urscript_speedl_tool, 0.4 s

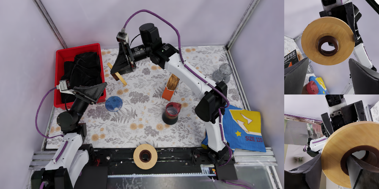R -123 525 391, -94 12 -31, 0 93 36, 43. L -177 576 361, 51 -41 76, 18 -81 -56, 71. Camera 892, -2 88 48, 100 2 0

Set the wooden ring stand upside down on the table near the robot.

speedl(in_tool([-0.001, 0.005, 0.004, 0.01, -0.01, 0.01]), a=5) # right
rq_move(255) # right
speedl(in_tool([-0.022, -0.005, 0.050, 0.02, -0.01, -0.01]), a=5) # left
rq_move(50) # left
